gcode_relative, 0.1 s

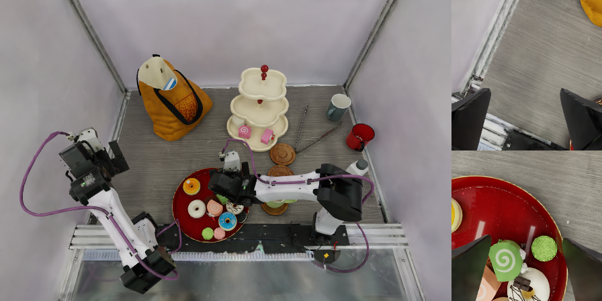R 192 21 89, 75 20 -63, 24 -97 -3, 86. L 179 417 245, 69 33 -64, 42 -91 -1, 86. Camera -185 -6 963, 50 4 -86, 1 -100 -4

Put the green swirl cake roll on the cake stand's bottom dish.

T1 G91 G1 X-5.8 Y12.4 Z-0.7 A0.0 B0.7 C-0.2 S86.4
T2 G91 G1 X0.0 Y0.0 Z0.0 A0.0 B0.0 C0.0 S86.4
